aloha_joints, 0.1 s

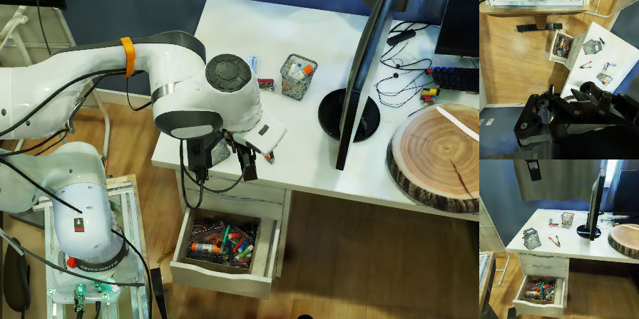R joints 2 -47 -6 -149 8 111 2, 349 17 459, 15 19 -97, 8 98 20, 88. Camera 183 -659 1476, 12 55 -83, 98 -21 0
[0.027, -0.814, -0.097, -2.602, 0.148, 1.937, 0.032, 1.00]

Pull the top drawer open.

[0.058, -0.777, -0.146, -2.690, 0.218, 2.063, -0.020, 1.00]
